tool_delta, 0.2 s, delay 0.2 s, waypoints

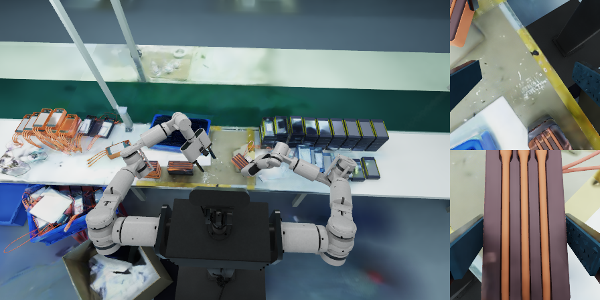R 120 1270 646, -34 86 37, 75 1 66, 67. L -92 1188 624, 40 87 -30, -58 -1 -81, 93. Camera 1349, 0 86 51, 100 0 0

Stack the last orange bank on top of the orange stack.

R576377515510500482460 L500500500500500499501
